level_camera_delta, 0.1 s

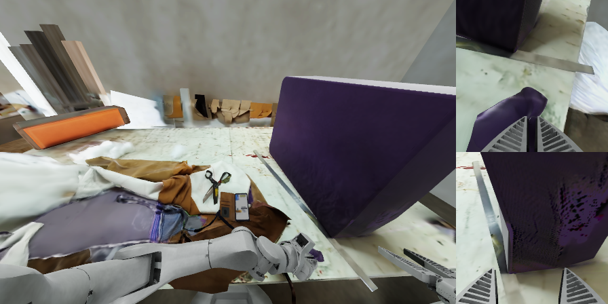R 561 514 167, 6 62 78, 100 0 -8, 71. L 346 656 190, 75 64 16, 37 -20 -91, 8. Base. Camera 711, 0 55 83, 100 0 0

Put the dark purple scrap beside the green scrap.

R500500500500500500499 L501505498500500500495 B500500500
